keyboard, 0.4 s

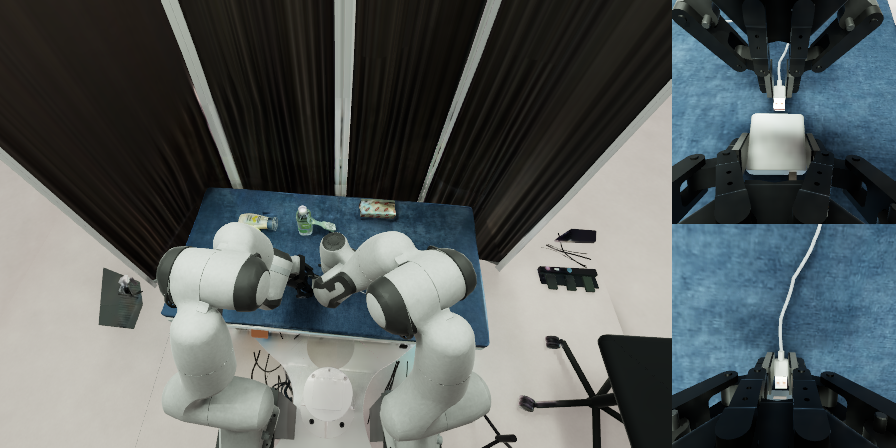R -11 1220 501, 1 100 0, 3 0 -100, 13. L -82 1226 500, 67 74 2, 2 0 -100, 47. Camera 1250, -1 85 53, 100 1 0

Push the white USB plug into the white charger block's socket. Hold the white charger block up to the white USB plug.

R> a7 w1 e1 x12 L> x40
